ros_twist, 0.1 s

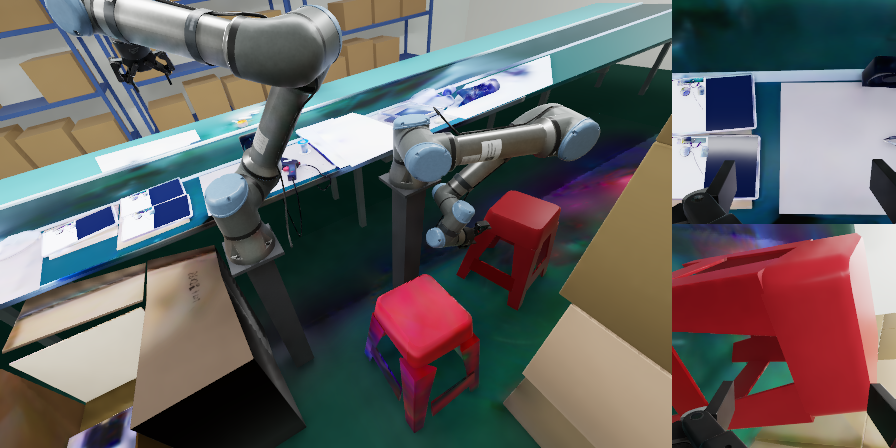R -161 -581 440, 0 -90 -44, -24 -42 87, 87. L 375 370 1180, 48 1 -88, -1 -100 -1, 88. Camera -719 293 1364, 71 -28 -65, -46 -88 -13

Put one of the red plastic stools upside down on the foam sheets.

right_twist: {linear: {x: -0.094, y: -0.099, z: -0.109}, angular: {x: -0.15, y: -0.16, z: -0.40}}
right_gripper: {position: 0.087}
left_twist: {linear: {x: 0.000, y: 0.000, z: 0.000}, angular: {x: 0.00, y: 0.00, z: 0.00}}
left_gripper: {position: 0.088}
